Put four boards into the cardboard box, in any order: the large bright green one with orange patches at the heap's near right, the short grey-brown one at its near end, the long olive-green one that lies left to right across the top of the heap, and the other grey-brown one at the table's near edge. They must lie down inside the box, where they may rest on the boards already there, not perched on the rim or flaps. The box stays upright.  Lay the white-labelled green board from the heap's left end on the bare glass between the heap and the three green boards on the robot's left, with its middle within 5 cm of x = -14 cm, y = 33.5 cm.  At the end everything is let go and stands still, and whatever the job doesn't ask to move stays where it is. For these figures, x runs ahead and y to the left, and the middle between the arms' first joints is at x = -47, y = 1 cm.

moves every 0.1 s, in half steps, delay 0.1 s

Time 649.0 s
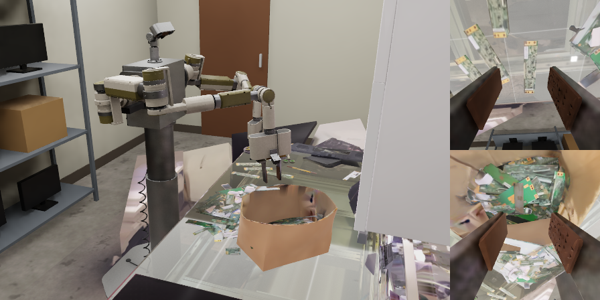C520 R545658596509600497405507470046 L541695769498600501458500409050

hold
hold
hold
hold
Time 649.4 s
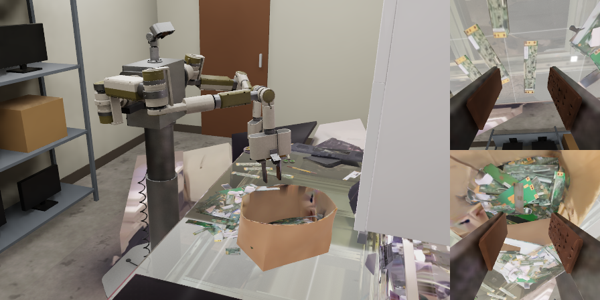C520 R545658596509600497405507470046 L541695769498600501458500409050

hold
hold
hold
hold
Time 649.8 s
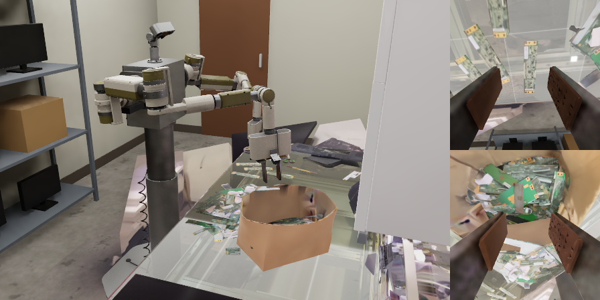C520 R545658596509600497405507470046 L541695769498600501458500409050

hold
hold
hold
hold
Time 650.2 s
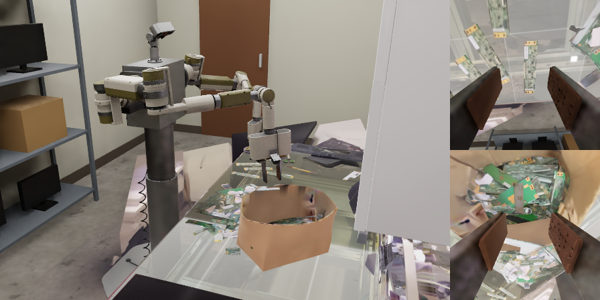C520 R545658596509600497405507470046 L541695769498600501458500409050

done
